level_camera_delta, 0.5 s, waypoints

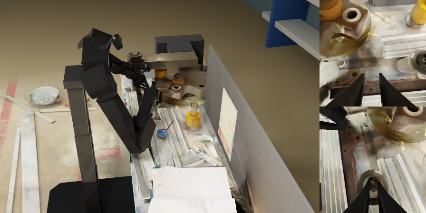R -31 1156 1745, 8 75 66, 99 0 -11, 13. L -75 1134 1863, 67 74 4, 6 0 -100, 24. Camera 1286, 0 56 83, 100 0 0

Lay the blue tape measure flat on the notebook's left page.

R500490496501500500515 L504506506499497500501
